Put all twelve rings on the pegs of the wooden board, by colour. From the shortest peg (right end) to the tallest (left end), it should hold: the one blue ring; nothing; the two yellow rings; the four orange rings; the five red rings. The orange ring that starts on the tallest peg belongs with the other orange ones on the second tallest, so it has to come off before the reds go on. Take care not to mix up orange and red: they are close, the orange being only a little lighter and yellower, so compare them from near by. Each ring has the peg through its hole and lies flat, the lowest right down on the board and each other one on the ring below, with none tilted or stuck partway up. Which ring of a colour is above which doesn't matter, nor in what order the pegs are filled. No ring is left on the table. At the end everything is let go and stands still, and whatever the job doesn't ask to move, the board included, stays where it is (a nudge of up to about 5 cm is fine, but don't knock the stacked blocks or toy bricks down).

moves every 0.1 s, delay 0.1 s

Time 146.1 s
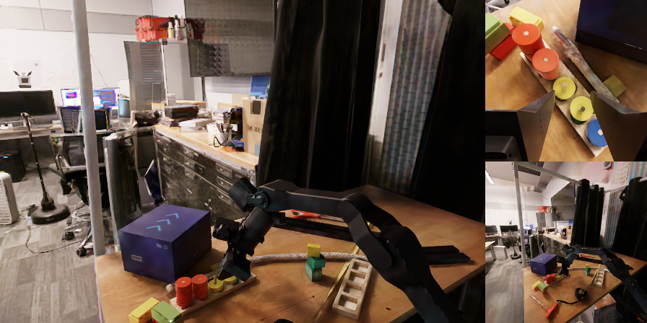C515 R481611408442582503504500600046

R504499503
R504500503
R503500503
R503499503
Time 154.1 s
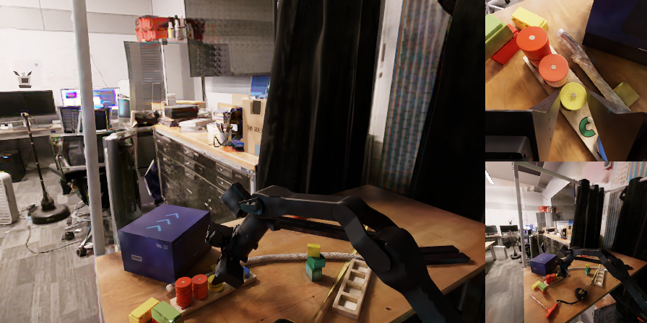C515 R477614405442582502504500600033

hold
hold
hold
R500499500500500500515
R499499499500500500515
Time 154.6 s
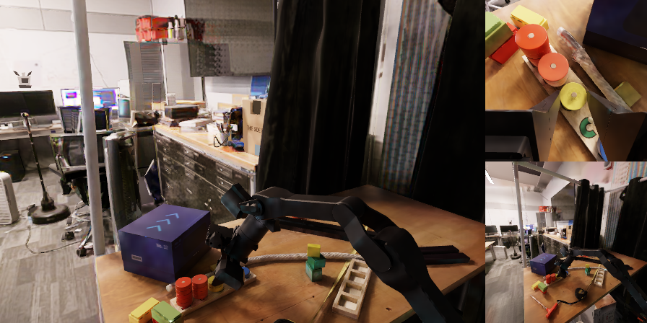C515 R477614405442582502503500600037

R500500500500500500510
hold
hold
hold
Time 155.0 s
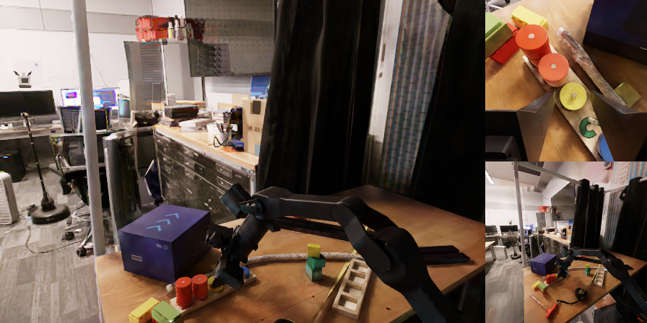C515 R477614405442582502503500600046

hold
R500495500
R501491499
R506484497
R511481496
R521475493500505501500
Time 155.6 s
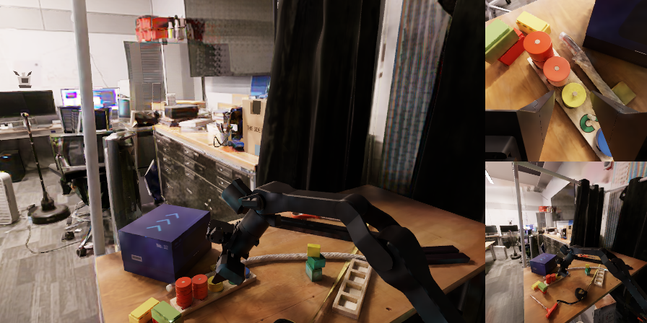C515 R479608404442581502503499600046

R530472489500510501500
R532473488500514501500
R531475490500515501500
R518486494500509501500
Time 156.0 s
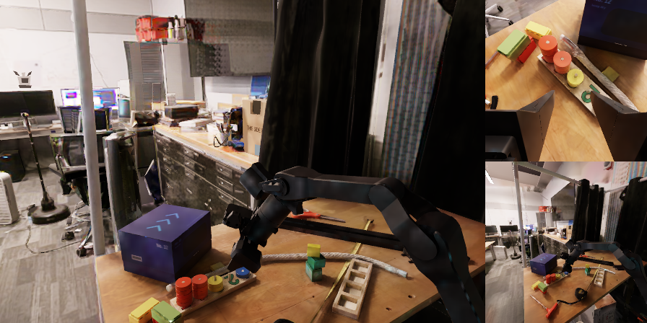C515 R491597400442581512520499598046

R506496498500503501500
hold
hold
hold
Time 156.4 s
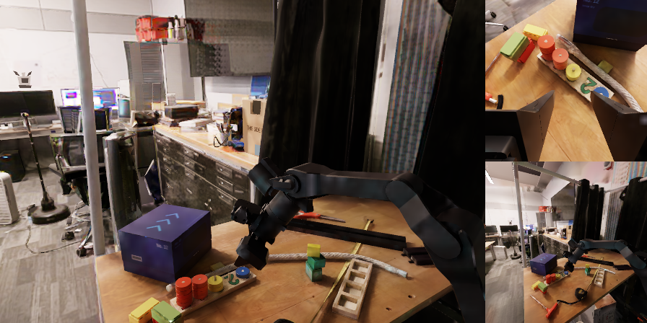C515 R493596400442580514522500597046

hold
hold
hold
hold
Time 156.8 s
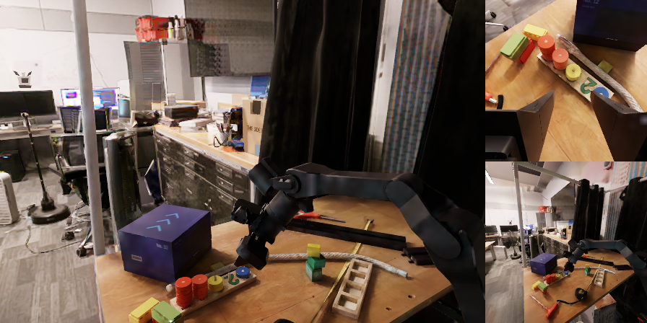C515 R493596400442580514522500597046

hold
hold
hold
hold
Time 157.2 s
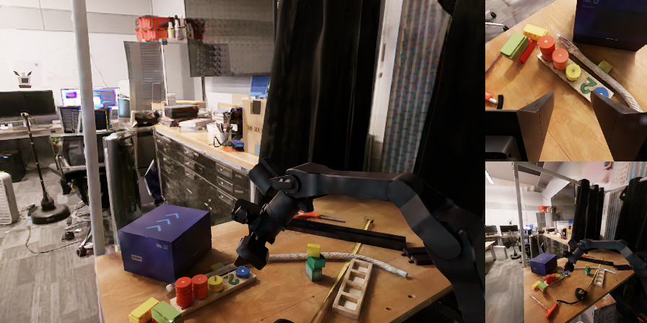C515 R493596400442580514522500597046

hold
hold
hold
hold
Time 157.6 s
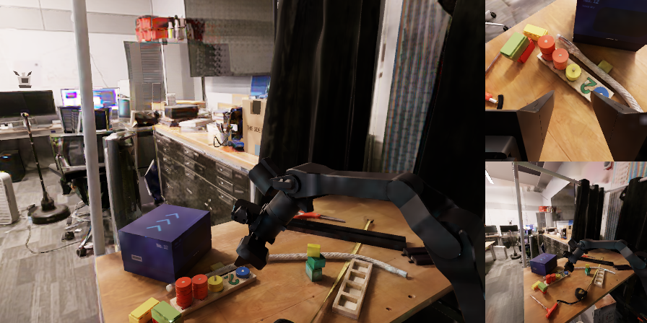C515 R493596400442580514522500597046

done
